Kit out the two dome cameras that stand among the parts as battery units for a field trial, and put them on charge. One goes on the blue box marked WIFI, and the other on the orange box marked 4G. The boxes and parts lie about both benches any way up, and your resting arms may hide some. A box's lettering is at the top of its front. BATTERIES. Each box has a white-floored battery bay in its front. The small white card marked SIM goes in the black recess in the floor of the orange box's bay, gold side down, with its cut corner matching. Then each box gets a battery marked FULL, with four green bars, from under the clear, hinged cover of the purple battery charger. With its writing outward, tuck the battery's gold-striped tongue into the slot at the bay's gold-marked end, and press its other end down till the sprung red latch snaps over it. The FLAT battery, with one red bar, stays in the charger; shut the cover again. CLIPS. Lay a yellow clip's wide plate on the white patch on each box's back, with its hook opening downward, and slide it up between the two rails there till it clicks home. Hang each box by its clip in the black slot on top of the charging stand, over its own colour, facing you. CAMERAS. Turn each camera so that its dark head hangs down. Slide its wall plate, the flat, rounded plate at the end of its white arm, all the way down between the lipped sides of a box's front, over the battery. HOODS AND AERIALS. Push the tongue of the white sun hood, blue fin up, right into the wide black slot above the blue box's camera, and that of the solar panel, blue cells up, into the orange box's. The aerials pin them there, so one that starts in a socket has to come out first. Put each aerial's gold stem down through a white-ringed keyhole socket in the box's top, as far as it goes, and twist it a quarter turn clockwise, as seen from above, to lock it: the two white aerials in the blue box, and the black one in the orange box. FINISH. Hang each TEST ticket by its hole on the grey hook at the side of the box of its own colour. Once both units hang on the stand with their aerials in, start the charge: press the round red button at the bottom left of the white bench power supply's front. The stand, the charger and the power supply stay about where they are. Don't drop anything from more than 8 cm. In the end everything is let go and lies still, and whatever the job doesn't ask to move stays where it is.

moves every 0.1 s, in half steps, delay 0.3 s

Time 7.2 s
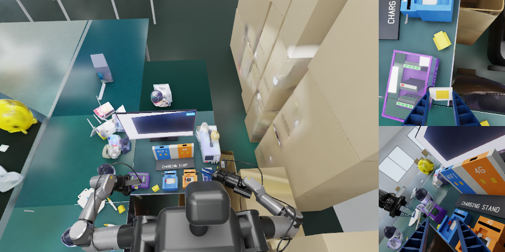C557 R519804368410516541538572558036e619768290 L417828350543588519515513402029e389752275

R458462513489478520500 L611434532521512461500
R481484506495490509500 L613436535522512459500
R491494503 L613438535523512457500
L613442533523512457500
L616446532523512457500
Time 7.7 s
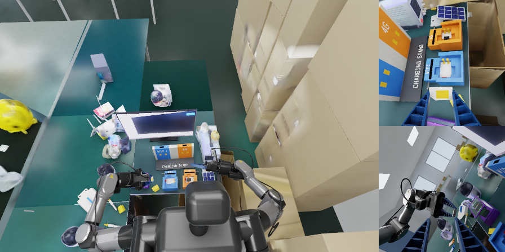C557 R504790371401492511499587550035e605773310 L445812358574562527512527404029e393761275

L618448532523512457500
L618450532523512455500
L620452533523512455500
L620456531521512454500
L589468523515510467500
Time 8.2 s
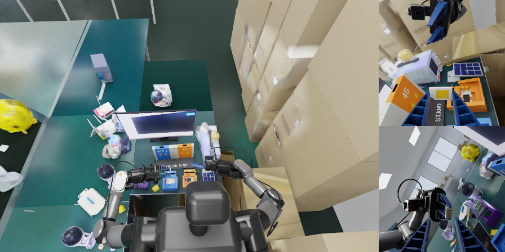C557 R503790372401491510498587550035e604774311 L474798366594523527515541410029e405778282

L558480515509508480500
L525488508505504491500
L509496503
hold
hold
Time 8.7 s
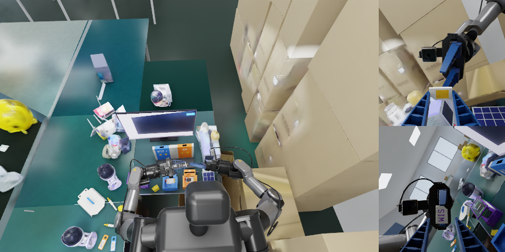C557 R503790372401491510498587550035e604774311 L496790372598493520521549415029e422788293

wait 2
R495500496497500503500
R490500492494500506500
R483502494496500505500
R479502499
R482500503
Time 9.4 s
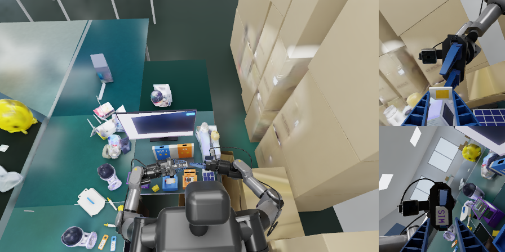C557 R502790371401490510496587549035e603774312 L497790372598492519521549415029e422789293

R485500501
R489500501
R492498499
R496500501499500497495
R498500499499500497495
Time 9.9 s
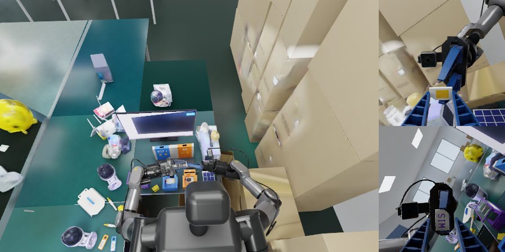C557 R498790371401488511495587548035e601776312 L497789372598492519521549415029e422789294

R500500500500500500494
R502502501500500500494
R502502501500500500494
R500500500500500500494
R500500500500500500494
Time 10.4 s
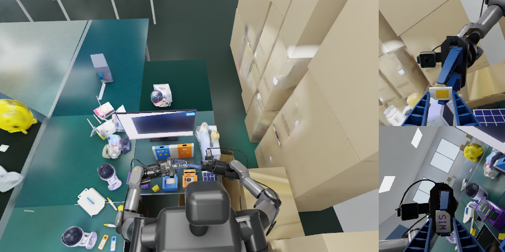C557 R498790371401489510495588548028e601776312 L497789372598492519521549415029e422789294

R500500500500500500494
R500500500500500500494
R500500500500500500494
R500500500500500500495
R500500500500500500507
